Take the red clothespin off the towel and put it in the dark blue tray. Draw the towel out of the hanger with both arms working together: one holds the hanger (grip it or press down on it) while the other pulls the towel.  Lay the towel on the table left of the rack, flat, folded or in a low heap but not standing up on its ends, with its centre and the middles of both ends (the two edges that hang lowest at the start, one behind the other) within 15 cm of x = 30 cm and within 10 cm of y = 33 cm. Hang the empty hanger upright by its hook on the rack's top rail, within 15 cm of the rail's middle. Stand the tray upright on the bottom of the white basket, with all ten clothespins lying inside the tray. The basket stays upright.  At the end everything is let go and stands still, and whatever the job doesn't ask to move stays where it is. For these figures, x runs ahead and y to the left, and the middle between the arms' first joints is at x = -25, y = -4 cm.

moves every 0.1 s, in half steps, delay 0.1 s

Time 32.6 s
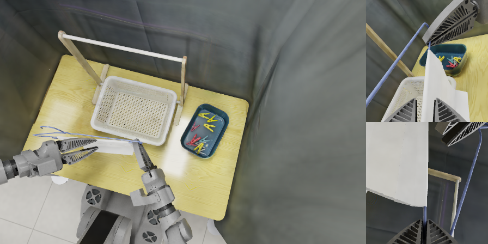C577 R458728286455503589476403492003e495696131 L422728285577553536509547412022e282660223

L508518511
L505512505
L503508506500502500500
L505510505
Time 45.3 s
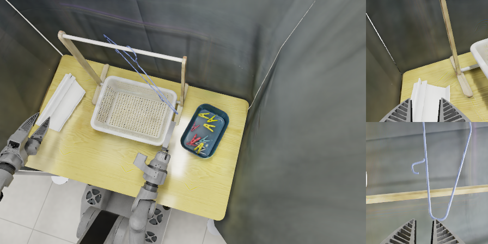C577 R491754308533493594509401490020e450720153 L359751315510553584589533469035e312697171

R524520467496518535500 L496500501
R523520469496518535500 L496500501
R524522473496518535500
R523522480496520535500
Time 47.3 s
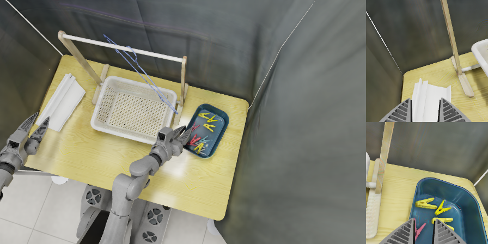C577 R506781310549563560587467464024e430720184 L358751315510553584589533469035e312697171

R501506514501506514500e530514521
R514502508499506506505
R510506508499506508505
R504508509500506510500
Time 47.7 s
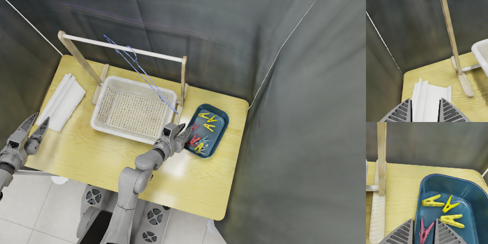C577 R506783312545568558588476460026e433721191 L358751315510553584589533469035e312697171

R500508510500506510500
R500508510500504510500e518506523
R498508511498504511500e524508520
R511506506497504507500
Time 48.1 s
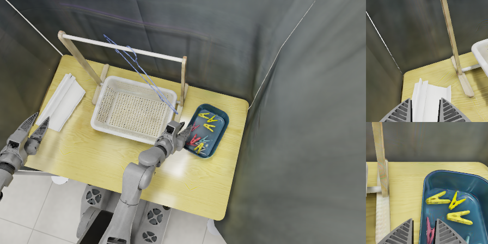C577 R506785314541572556589483457027e434721195 L358751315510553584589533469035e312697171

R507500507
R503500504
hold
hold
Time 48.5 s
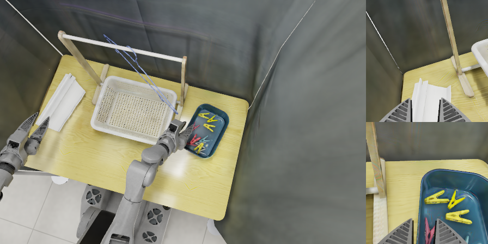C577 R507785314540573555588484456027e436721198 L358751315510553584589533469035e312697171

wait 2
R503512508500502500500
R509524517
R512528522502504500496
R512528522
R510528523500504500500e523506514
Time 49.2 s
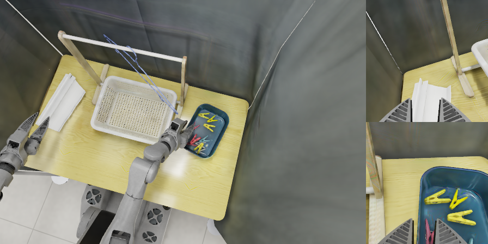C577 R509791317541573554588484454025e437721200 L358751315510553584589533469035e312697171

R512526522e529508515
R521522516
R518520511
R517518505
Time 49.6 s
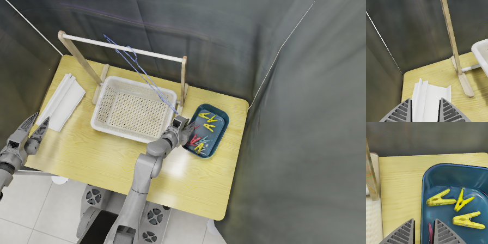C577 R511797320542574553587485453023e441722203 L358751315510553584589533469035e312697171

R513514504e524510496
R507510505e525510491
R513504502
R507500503502500498477
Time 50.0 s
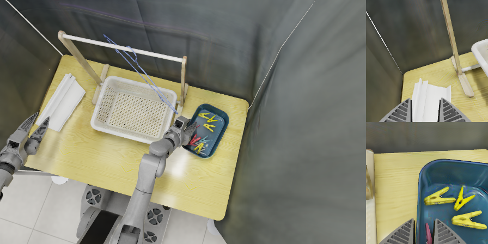C577 R513800321541574553587485453023e444723203 L358751315510553584589533469035e312697171

R502498502502500498477
R500498500500500500494
hold
hold
